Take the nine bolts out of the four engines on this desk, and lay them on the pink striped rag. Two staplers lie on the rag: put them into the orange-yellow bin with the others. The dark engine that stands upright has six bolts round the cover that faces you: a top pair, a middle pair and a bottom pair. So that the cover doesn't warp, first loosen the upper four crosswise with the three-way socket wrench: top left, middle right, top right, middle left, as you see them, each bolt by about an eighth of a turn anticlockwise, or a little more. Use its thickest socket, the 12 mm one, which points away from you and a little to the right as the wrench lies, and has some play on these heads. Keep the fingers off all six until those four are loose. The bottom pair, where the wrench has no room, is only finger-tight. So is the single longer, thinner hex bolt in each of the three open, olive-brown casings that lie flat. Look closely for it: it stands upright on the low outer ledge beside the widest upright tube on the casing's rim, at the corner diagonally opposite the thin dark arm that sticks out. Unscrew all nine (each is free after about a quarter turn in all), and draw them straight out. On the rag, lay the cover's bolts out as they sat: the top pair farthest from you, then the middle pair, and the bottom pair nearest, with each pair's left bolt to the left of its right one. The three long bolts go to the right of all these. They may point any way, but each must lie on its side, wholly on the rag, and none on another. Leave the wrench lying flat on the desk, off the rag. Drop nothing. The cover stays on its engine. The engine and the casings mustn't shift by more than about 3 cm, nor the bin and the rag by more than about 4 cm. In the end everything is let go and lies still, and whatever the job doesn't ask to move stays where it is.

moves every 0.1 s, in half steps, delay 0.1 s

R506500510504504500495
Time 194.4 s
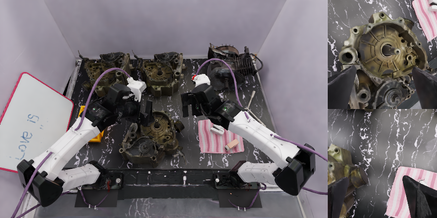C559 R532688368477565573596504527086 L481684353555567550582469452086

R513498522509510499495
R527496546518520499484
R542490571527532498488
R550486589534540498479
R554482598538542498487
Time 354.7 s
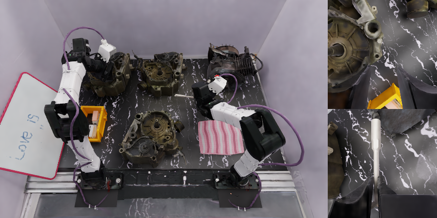C559 R551712403528546584582535454008 L435688411543574552577500436040

R504500502
R506500503500502500493
R509500504
R510500501
R508500502500502500493
R505500501
R504500502
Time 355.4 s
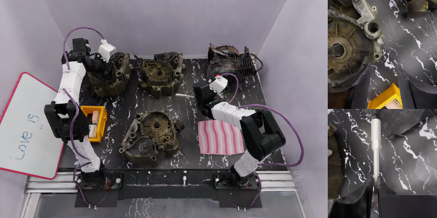C559 R552712403528546584581535453008 L435688411543574552577500436040

R506500503
R505500504
R505500501
R505500501
R505500501
R504500500
R504500500
R504500500
R504500500
R504500500
R504500500
R504500500
R504500500
hold
R506498499498500501493
R509498499498496501493
R511496498498492501493
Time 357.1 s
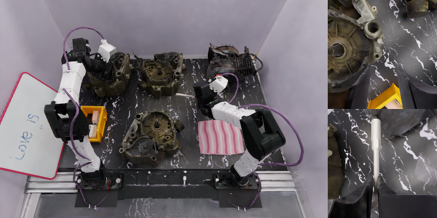C559 R553712404527547584581535454008 L435688411543574552577500436040

R511496496497490499493
R512494493496490500493
R513494495497490502493
R515494494498488504493
R515494494499488503493
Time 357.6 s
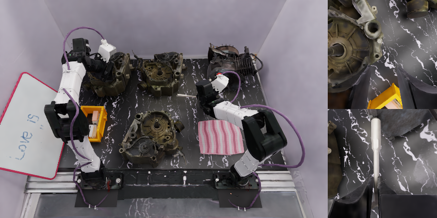C559 R554712404524549584584533457008 L435688411543574552577500436040

R515494494499488503493
R515494494500488504493
R513494495502490503493
R513494495502490503493
R513494495502490503493
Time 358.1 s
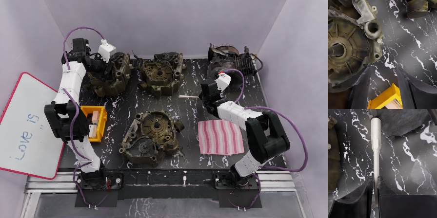C559 R555711403517552584586533462008 L435688411543574552577500436040

R513494495502490503493
R513494495502490503493
R513494495502490503493
R511494496502490503493
R511496496501490502493
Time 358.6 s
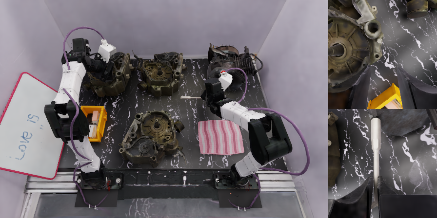C559 R556711403512553584588534466008 L435688411543574552577500436040

R511496496503490501493
R511496496503490501493
R509496495504492502493
R507496496504494502493
R505496497504496502493
